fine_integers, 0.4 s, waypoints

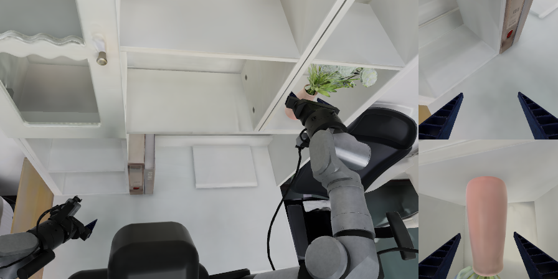R 518 -503 612, 84 -21 -50, 24 97 0, 87. L 330 183 145, 59 -49 -64, -65 -76 -1, 89. Camera 3 3 1257, 48 -24 -84, -12 -97 21
51782,-50339,61180,2573,20815,-1521,8742,32995,18253,14499,24557,-9039,11468,8877

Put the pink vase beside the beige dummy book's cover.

52159,-50430,61167,2574,20822,-1520,3192,33007,18245,14481,24559,-9045,11472,8858
